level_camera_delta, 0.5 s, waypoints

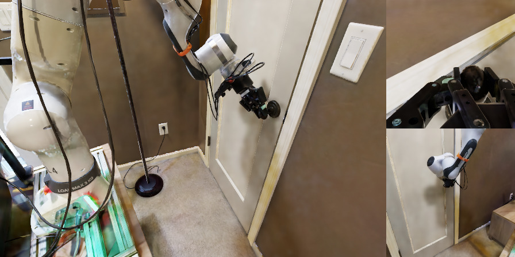R 258 399 634, 54 65 -54, -24 73 64, 36. Camera 1285, -1 59 81, 100 1 0

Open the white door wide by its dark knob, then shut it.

R502500499466501488464
